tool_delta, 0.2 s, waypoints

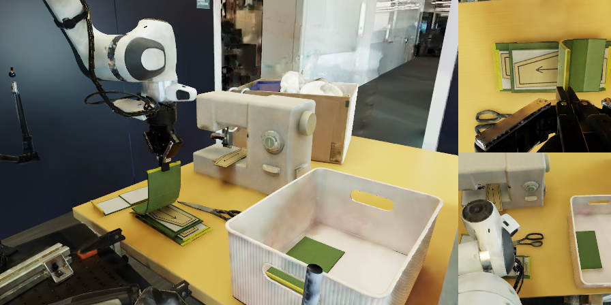R -166 327 819, 0 100 -2, -72 2 69, 4. Camera 493, 0 33 94, 100 0 0

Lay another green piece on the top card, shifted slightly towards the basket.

R494473539499498497496
